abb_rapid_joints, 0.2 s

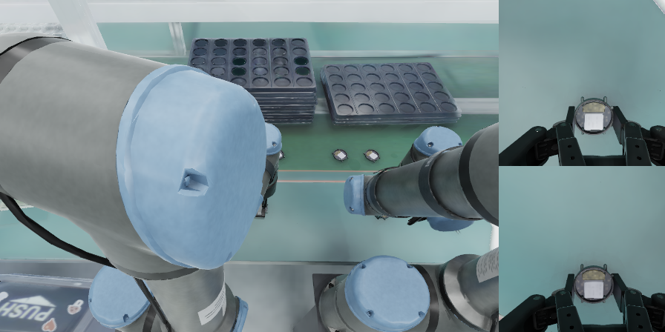R joints -92 -90 -155 -25 90 147, 262 -360 14, 0 -1 -100, -51 86 0, 43. L joints -109 -98 -146 -27 90 -107, 271 -16 14, 0 1 -100, 100 -5 0, 43. Camera -112 2 795, 56 1 -83, 1 -100 -1
T_ROB_R: MoveAbsJ [-91.9,-90.1,-154.9,-25.3,89.6,147.0], vmax, fine, tool0;
T_ROB_R: g_MoveTo 42.7;
T_ROB_L: MoveAbsJ [-109.2,-97.7,-145.6,-27.1,90.1,-107.0], vmax, fine, tool0;
T_ROB_L: g_MoveTo 42.7;

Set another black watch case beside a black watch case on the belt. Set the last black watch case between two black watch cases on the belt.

T_ROB_R: MoveAbsJ [-91.9,-86.6,-154.1,-29.6,89.7,147.0], vmax, fine, tool0;
T_ROB_R: g_MoveTo 25.4;
T_ROB_L: MoveAbsJ [-109.3,-95.2,-145.1,-29.9,90.1,-107.1], vmax, fine, tool0;
T_ROB_L: g_MoveTo 24.8;
